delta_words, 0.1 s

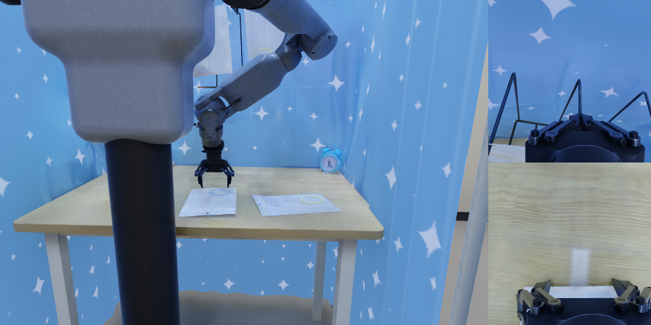R -103 332 1025, -2 92 39, 100 1 5, 89. L -27 -297 1227, 32 73 60, 95 -27 -17, 5. Camera 339, 0 23 97, 100 0 0

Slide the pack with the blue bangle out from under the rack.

R right 1 down 6 near 21 tipnear 1 L right 0 tipaway 0 close 5
